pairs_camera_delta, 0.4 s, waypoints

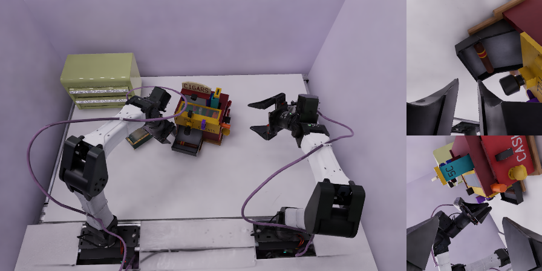R 179 -69 897, -61 -31 73, 18 85 50, 87. L -129 9 974, 8 28 96, 61 -77 18, 26. Camera 958, 1 -51 -86

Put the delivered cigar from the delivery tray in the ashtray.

R: position x=+0 y=+0 z=+0 grip=-1 | L: position x=+32 y=-8 z=+32 rotation rx=-14.0 ry=-0.5 rz=-22.7 grip=-1
